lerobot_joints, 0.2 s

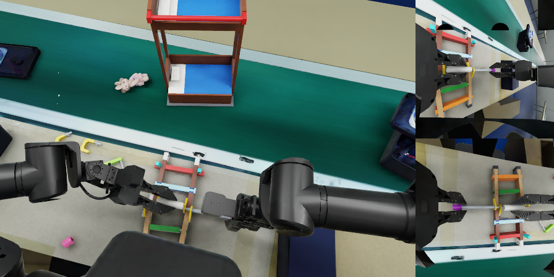R joints -87 -48 103 -139 -79 67 -3, 249 -82 41, -2 21 -98, 100 6 0, 20. L joints -52 85 -85 -138 38 19 -27, 239 98 64, 4 -71 -71, -100 -6 0, 19. Camera 126 -43 881, 38 10 -92, 25 -97 0
{"right_j1.pos": -86.7, "right_j2.pos": -47.8, "right_j3.pos": 102.9, "right_j4.pos": -138.9, "right_j5.pos": -79.0, "right_j6.pos": 66.6, "right_j7.pos": -3.4, "right_grip.pos": 18, "left_j1.pos": -51.6, "left_j2.pos": 84.7, "left_j3.pos": -85.5, "left_j4.pos": -137.6, "left_j5.pos": 38.3, "left_j6.pos": 18.8, "left_j7.pos": -27.0, "left_grip.pos": 18}

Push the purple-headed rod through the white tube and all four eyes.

{"right_j1.pos": -87.2, "right_j2.pos": -48.7, "right_j3.pos": 103.6, "right_j4.pos": -139.4, "right_j5.pos": -76.6, "right_j6.pos": 66.3, "right_j7.pos": -1.0, "right_grip.pos": 0, "left_j1.pos": -51.6, "left_j2.pos": 84.7, "left_j3.pos": -85.5, "left_j4.pos": -137.7, "left_j5.pos": 38.3, "left_j6.pos": 18.8, "left_j7.pos": -27.0, "left_grip.pos": 0}
